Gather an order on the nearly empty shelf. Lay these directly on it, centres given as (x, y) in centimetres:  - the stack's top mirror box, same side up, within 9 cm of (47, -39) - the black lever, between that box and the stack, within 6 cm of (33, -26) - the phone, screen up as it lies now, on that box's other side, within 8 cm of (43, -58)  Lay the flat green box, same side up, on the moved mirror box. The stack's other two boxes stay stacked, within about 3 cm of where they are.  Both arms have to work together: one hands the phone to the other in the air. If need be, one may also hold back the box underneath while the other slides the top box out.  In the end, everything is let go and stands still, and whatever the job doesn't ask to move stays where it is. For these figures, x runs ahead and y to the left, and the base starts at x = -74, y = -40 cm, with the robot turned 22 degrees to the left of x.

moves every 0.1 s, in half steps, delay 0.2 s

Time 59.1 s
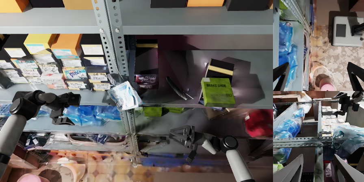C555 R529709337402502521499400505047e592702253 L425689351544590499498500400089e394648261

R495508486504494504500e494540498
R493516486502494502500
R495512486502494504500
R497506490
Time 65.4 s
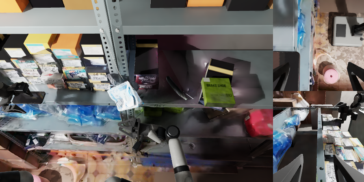C555 R469712349401500515500400500047e533710268 L367689367544590499498500400089e336648277

B505518500
B505519500
B505519500
B505519501
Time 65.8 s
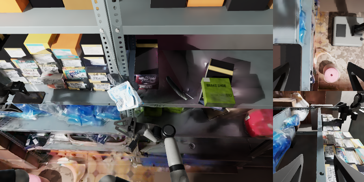C555 R465712350401500515500400500047e528710269 L362689368544590499498500400089e331648278

B505519501
B505519500
B505519500
B505519500
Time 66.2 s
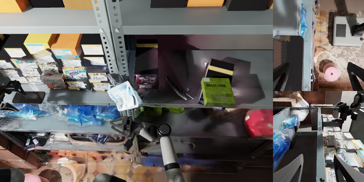C555 R460712351401500515500400500047e524710270 L357689370544590499498500400089e327648279

B505518500
B505518500
B505518500
B505518500
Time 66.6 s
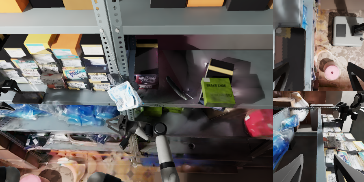C555 R455712352401500515500400500047e519710272 L353689371544590499498500400089e322648281

B505519500
B503514500
B502509500
hold
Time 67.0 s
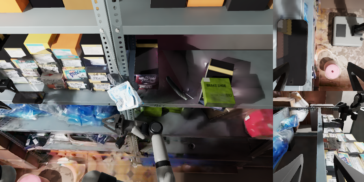C555 R450712354401500515500400500047e515710273 L348689372544590499498500400089e318648282

hold
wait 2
L508514526500500498495
L515528551500498498495
L516542563
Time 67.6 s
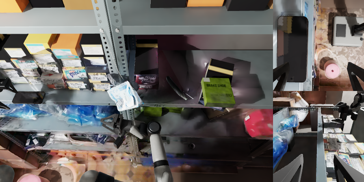C555 R449712354401500515500400500047e513710273 L347689373544590499498500400088e316648283

L513548553
L513540543
L510532535
L508520524
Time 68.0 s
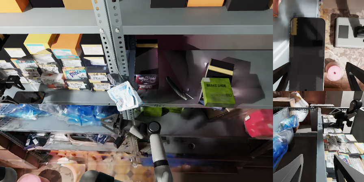C555 R449712354401500515500400500047e513710273 L350696383545589498499499400084e320650292

L505520514
L505518510
L503518508e506496506
L503516508e508494503
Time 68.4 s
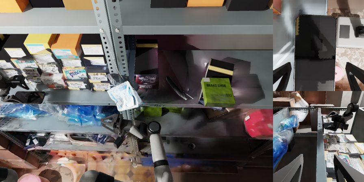C555 R449712354401500515500400500047e513710273 L351700386545589498499498400084e322652296

L500510504
L504510504
L502514504
L500512502
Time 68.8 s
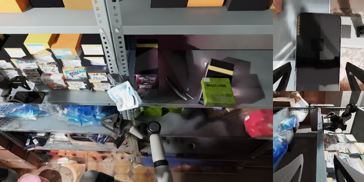C555 R449712354401500515500400500047e513710273 L351702388545589499499499400084e322651297

L500512500
L500512500
L500510500502500500460
L500510500502500500460
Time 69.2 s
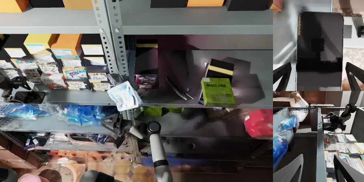C555 R449712354401500515500400500047e513710273 L351704388545589499499500400084e322652297

L500506500500500500460
L498506500500500500460
L500506500500500498460
L498506500
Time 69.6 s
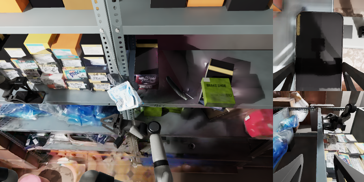C555 R449712354401500515500400500047e513710273 L352704388545589500499500400073e322652297

L498506500
L498506500
L498506500
L498506500
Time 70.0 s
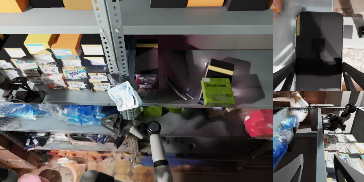C555 R449712354401500515500400500047e513710273 L352704388545589500499501400073e322652297

L498504500
L500504500
L500504500
L498504500
L498504500
L500504498
L500504498
L500504498
R483488481500502500500 L499486490
R466474464500504500500 L499466482
R452502465498506500500 L516458467500504502490
R451546479496506498500e494548470 L531450458502506502490
R461554487494504500500e487568479 L534452466504506502490
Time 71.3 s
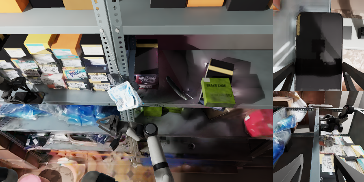C555 R444708350401500517500400497047e514709269 L351704386546589499500499400073e321651296

R464544494498506500500 L538460465504506502490
R462540496502506498500 L545474455502506502490
R455548493500506500500 L557476446504508500490
R472538496 L538472467506506500490
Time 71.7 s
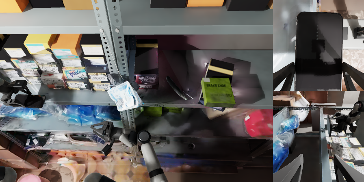C555 R436717348402500520500400499047e513717265 L358700378546589496496498400073e321648290

R470536494500504500500 L538474469506506502490
R464542496500506498500 L548480461504506502490
R453550491498506498500 L559480446504508502490
R472534496 L538478467506504500490
